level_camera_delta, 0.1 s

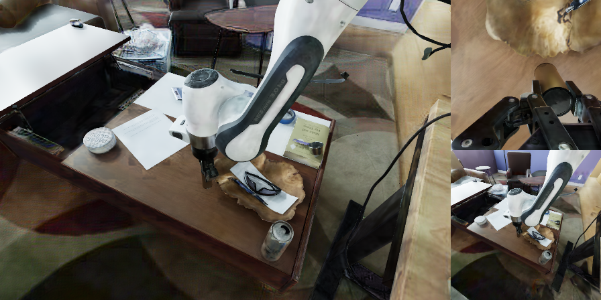R -39 602 412, 0 100 1, 38 1 -92, 32. Camera 696, 2 76 65, 100 -3 0

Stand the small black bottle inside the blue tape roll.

R506461498499501499468
